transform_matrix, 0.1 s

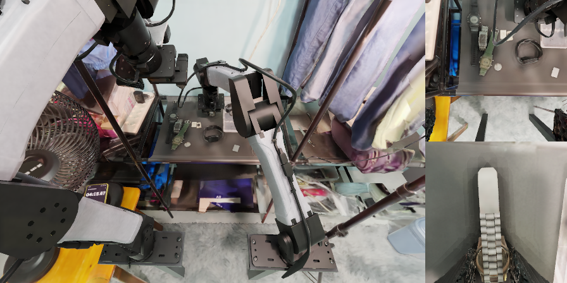R 516 29 14, 32 1 -95, 4 -100 1, 28. L 281 129 315, 47 -2 -88, -1 -100 1, 94. Camera -94 -5 573, 63 3 -78, 3 -100 -2
right matrix: 0.947 0.043 0.319 0.516 0.043 -0.999 0.009 0.029 0.319 0.005 -0.948 0.014; gripper: 0.028
left matrix: 0.881 -0.006 0.474 0.281 0.002 -1.000 -0.015 0.129 0.474 0.014 -0.880 0.315; gripper: 0.094

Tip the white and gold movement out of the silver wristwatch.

right matrix: 0.943 0.110 0.315 0.508 0.103 -0.994 0.039 0.027 0.317 -0.004 -0.948 0.043; gripper: 0.021
left matrix: 0.862 -0.006 0.507 0.265 -0.008 -1.000 0.002 0.136 0.507 -0.005 -0.862 0.319
